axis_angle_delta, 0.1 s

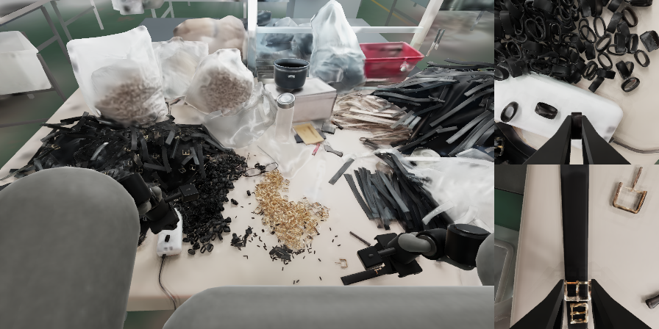R 321 -296 31, -4 17 -98, 97 23 0, 22. L 423 268 73, 10 -18 -98, -85 -52 1, 9. Base. Camera 63 61 690, 70 0 -72, 0 -100 1

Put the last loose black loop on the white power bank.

right position: 0.1 0.0 -0.5; rotation: -0.02 -0.75 0.66 0.4; gripper: 1.1
left position: 0.4 0.3 -0.7; rotation: 0.28 -0.92 0.27 0.6; gripper: 0.3
